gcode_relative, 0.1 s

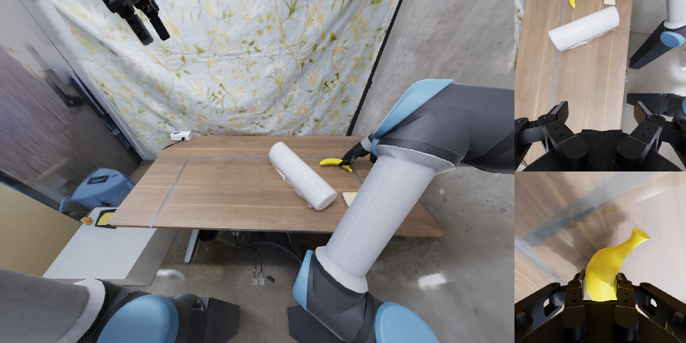R 690 -455 36, 22 37 -90, -87 50 -1, 33. L 451 240 609, 3 -31 -95, -100 -9 0, 85. Camera 37 15 630, 69 3 -72, 3 -100 -2

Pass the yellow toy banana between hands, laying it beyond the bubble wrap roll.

T1 G91 G1 X0.0 Y0.0 Z0.0 A0.0 B0.0 C0.0 S0.0
